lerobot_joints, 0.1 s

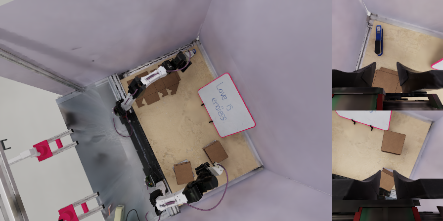R joints 0 88 112 -75 -10 -12, 339 -283 333, 61 17 -77, 26 -97 0, 39. L joints 10 126 108 -25 -3 -3, 573 415 128, 71 19 -68, 25 -97 -1, 68. Camera 236 43 1490, 4 8 -100, 89 -45 0
{"right_j1.pos": -0.3, "right_j2.pos": 87.9, "right_j3.pos": 112.4, "right_j4.pos": -75.0, "right_j5.pos": -9.6, "right_j6.pos": -12.1, "right_grip.pos": 43, "left_j1.pos": 9.8, "left_j2.pos": 125.9, "left_j3.pos": 108.3, "left_j4.pos": -25.0, "left_j5.pos": -3.5, "left_j6.pos": -2.6, "left_grip.pos": 76}

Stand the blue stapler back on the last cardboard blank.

{"right_j1.pos": -0.3, "right_j2.pos": 87.9, "right_j3.pos": 112.4, "right_j4.pos": -75.0, "right_j5.pos": -9.6, "right_j6.pos": -12.1, "right_grip.pos": 45, "left_j1.pos": 12.6, "left_j2.pos": 131.6, "left_j3.pos": 115.6, "left_j4.pos": -27.1, "left_j5.pos": -0.6, "left_j6.pos": -0.4, "left_grip.pos": 76}
